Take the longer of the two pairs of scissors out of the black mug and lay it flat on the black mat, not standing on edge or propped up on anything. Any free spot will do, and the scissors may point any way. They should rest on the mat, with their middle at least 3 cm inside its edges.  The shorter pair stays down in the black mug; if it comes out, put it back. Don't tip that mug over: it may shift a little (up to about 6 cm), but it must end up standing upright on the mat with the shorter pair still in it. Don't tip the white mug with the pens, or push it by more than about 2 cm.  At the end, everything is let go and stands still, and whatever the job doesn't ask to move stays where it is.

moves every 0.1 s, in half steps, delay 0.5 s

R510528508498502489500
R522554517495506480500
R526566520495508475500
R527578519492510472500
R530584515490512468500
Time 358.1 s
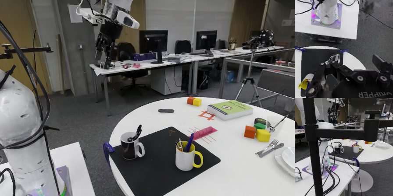C522 R451539415462593503447475581086e379478346

R534588514490512464500
R533590513491512461500
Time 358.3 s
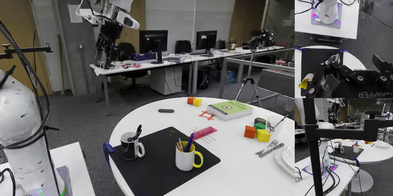C522 R451539416463593504447475581086e379478346

R535590512491512461500
R536590509491514461500
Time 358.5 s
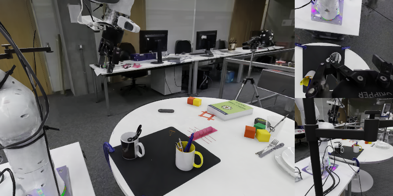C522 R453544418467594503446478582086e379478346

R528562500494512471500
R531560500494510471500
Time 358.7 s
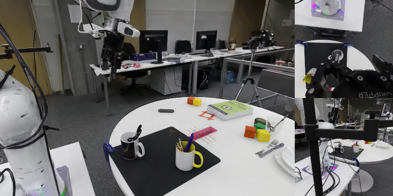C522 R456552421475597502447485583086e378478347

R536564502495512468500
R541576506493512465500
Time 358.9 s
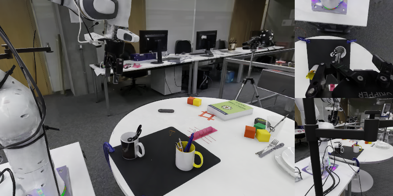C522 R458559423483599500448491585086e377478348

R532560502492510472500
R533564504492510472500
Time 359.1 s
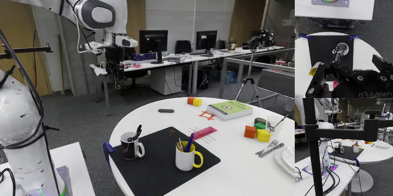C522 R460565425491600498449497586086e376478348

R539568507491510470500
R545580508492512467500
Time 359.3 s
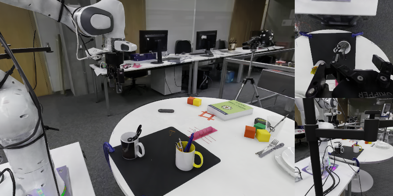C522 R461569425495600498450499587086e376478349

R535562504493510476500
R535566504495510475500
